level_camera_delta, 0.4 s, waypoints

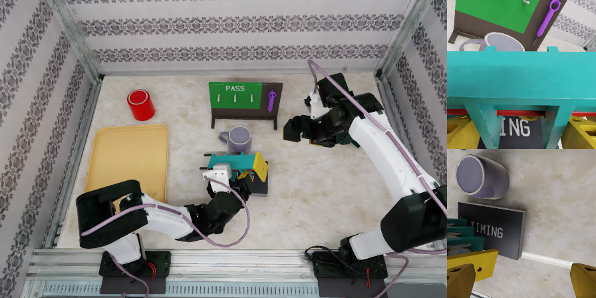R 191 754 480, -37 89 26, 93 37 4, 73. L 8 847 418, 32 26 91, 89 -40 -20, 58. Camera 963, -3 86 51, 100 3 0

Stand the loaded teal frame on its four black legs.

R497496508506498501501 L505454506497497446483
